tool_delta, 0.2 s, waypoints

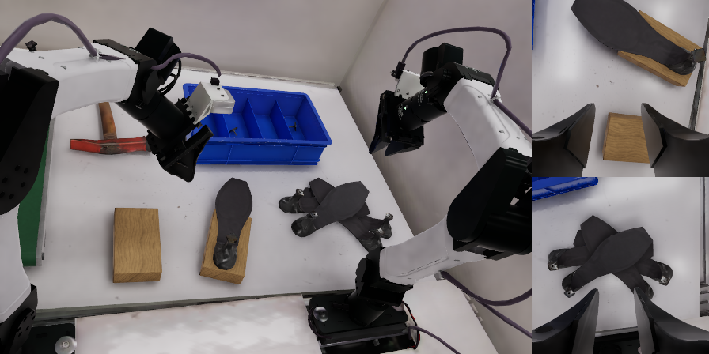R 415 510 666, -5 87 48, 100 1 9, 36. L 28 562 546, 71 69 17, 38 -17 -91, 46. Camera 715, 22 69 69, 95 -30 0

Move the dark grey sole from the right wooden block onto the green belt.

R500500500500500500501 L524551509485503514499
